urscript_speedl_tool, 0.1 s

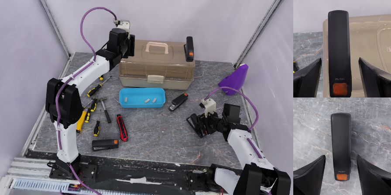R 281 784 360, -37 72 58, 86 3 51, 54. L -99 599 707, 12 36 93, 99 1 -13, 60. Camera 854, 1 83 55, 100 -1 0

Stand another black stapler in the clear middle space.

speedl(in_tool([-0.013, 0.004, 0.017, 0.00, 0.00, 0.00]), a=5) # right
rq_move(101) # right
speedl(in_tool([0.039, -0.019, -0.059, 0.00, 0.00, 0.00]), a=5) # left
rq_move(83) # left
